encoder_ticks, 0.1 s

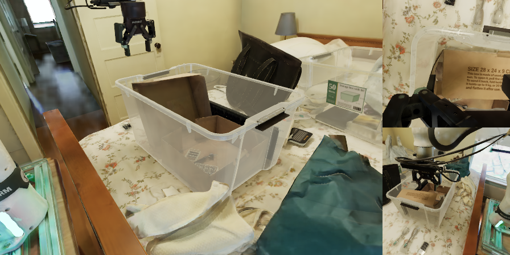R joints 29 -2 -3 -120 5 116 99, 470 243 364, -4 5 -100, 96 27 -3, 83. Camera 189 -557 538, 44 74 -51, 84 -54 -5
2375,2030,2011,682,2101,3363,3169,83

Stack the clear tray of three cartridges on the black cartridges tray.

2341,2064,1978,717,2142,3347,3045,83
